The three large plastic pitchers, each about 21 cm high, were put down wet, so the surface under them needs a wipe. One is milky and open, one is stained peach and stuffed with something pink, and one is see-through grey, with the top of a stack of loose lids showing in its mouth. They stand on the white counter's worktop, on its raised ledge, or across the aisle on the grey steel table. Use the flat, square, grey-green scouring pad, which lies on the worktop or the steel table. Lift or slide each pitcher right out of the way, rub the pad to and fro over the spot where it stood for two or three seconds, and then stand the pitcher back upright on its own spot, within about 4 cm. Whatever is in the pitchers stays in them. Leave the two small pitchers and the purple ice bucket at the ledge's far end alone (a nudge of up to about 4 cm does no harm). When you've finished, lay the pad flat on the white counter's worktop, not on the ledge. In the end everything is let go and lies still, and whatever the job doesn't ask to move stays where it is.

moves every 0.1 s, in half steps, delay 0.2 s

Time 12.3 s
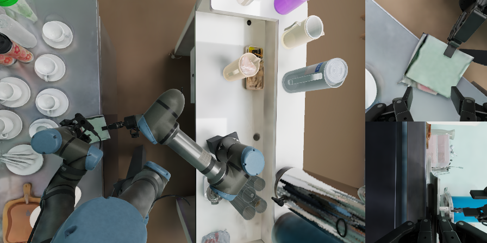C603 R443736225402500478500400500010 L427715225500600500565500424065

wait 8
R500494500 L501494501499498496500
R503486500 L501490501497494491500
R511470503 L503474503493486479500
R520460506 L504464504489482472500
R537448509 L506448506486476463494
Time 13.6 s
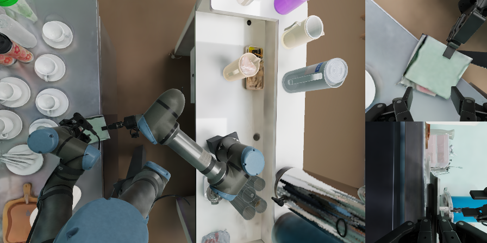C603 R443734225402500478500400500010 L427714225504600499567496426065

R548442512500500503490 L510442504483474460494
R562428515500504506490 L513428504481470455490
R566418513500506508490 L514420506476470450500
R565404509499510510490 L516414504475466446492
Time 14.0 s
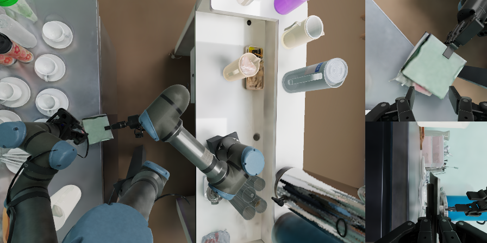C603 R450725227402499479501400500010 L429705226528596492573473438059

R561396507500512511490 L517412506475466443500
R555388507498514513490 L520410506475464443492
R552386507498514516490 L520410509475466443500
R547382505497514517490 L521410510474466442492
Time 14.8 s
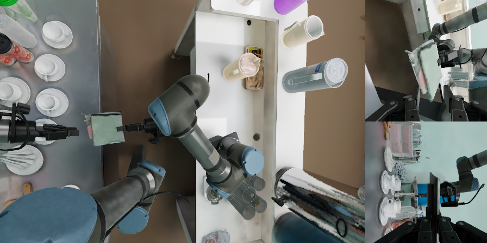C603 R471684229402481495519402500010 L436671229589545494544411488042

R518442499499506510490 L511458509487484473500
R507474499 L504482504494494489500
R501488499 L501492501497498494500
hold
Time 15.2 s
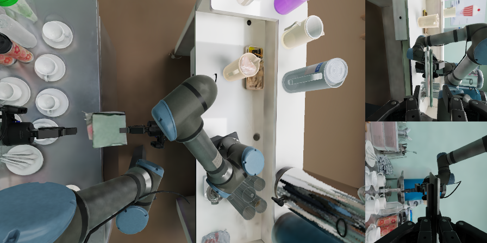C603 R475672229403474499526403500010 L438662230597526501526403500040

hold
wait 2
L507502499
L513504502
L525508500
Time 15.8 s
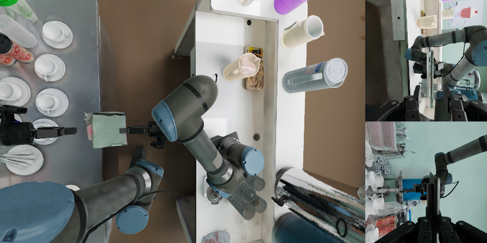C603 R475672229403474499526403500010 L438662230597526501526403500040

L535508502
L544510502
L548510503
L549510502
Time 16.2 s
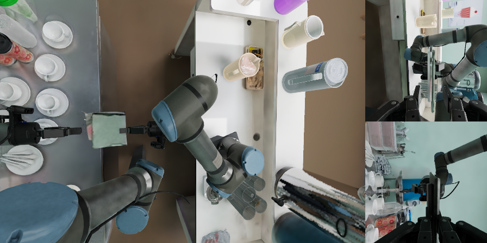C603 R475672229404474499526404500010 L443664230597525501525403500040

L549510502
L547510502
L544510502
L533508502
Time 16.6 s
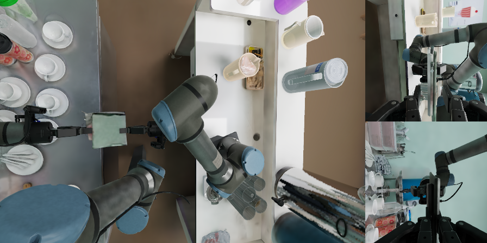C603 R475672229404474499526404500010 L452666230597525501525403500040

L524504502
L510500501500500500460
L504498501500500500460
L499500501500500500463
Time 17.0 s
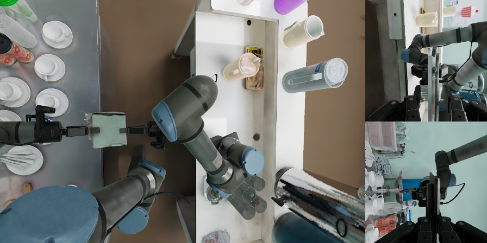C603 R475672229404474499526404500010 L457668230597525501525403500039

L500500500501500501478
L500500500501500501491
L500500500500500500491
L501500501500500500491
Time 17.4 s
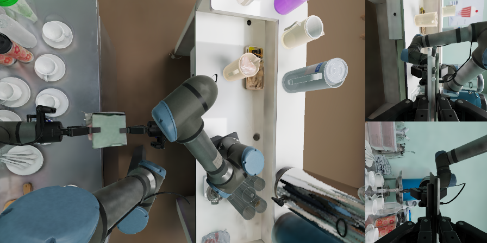C603 R475672229403474499526403500010 L458668230597526501526403500009

hold
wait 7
R501500499500500500528
R501500499500500500528
R500500500500500500528
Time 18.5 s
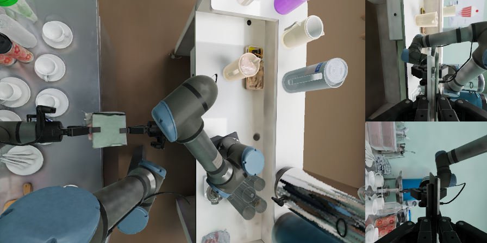C603 R475672229404474499526404500010 L458668230597526501526403500009

R501500501500500500518
hold
hold
hold
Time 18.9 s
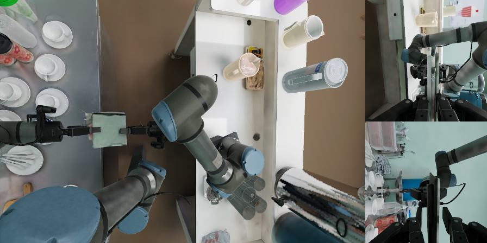C603 R475672229404474499526404500038 L458668230597526501526403500009

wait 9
R511504500
R523508500
R549514502
R566518502
R583522502
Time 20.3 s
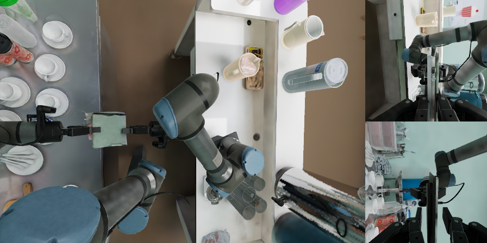C603 R478672229404473499527404500038 L458668230597526501526403500009

R585524501
R578520496506500506500 L494500489500496503491
R567516491513498513500 L490500479500494506491
R543508478528494528500 L479502453500486511491
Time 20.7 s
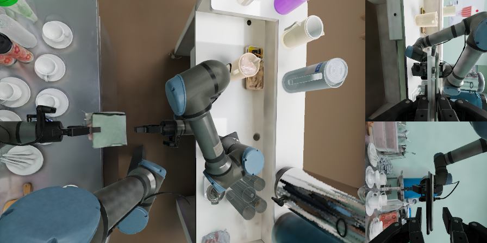C603 R492676229404473499527404499038 L458668230597526501526403500009

R526504472538490541500 L472504438500482517491
R506498463546488553500 L465506419500476520491
R497496460548484554500 L464506415498476521491
R489496457548484557500 L465506411498474521491
